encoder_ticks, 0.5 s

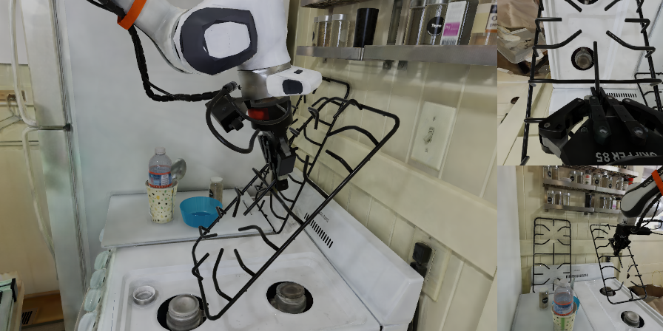R joints 10 -5 -14 -128 -3 137 8, 571 -54 273, 25 -4 -97, 21 98 1, 8. Camera 228 -526 504, 47 82 -33, 88 -47 7
2156,1987,1883,590,2015,3610,2142,8

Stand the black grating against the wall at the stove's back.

2153,2074,1871,653,2032,3757,2120,0
